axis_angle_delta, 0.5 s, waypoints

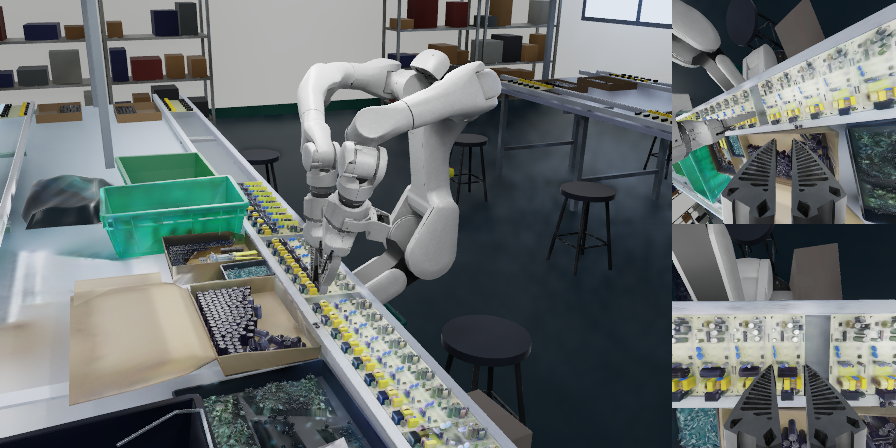R 398 207 68, 4 1 -100, -1 100 1, 52. L 451 417 190, 7 -47 -88, 28 86 -43, 26. Camera 906 1753 826, -32 -88 -34, -94 34 0

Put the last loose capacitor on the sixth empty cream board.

right position: 0.2 -3.1 7.5; rotation: -0.13 -0.63 0.77 0.3; gripper: 5.3
left rotation: 0.45 0.46 -0.77 0.1; gripper: 2.7
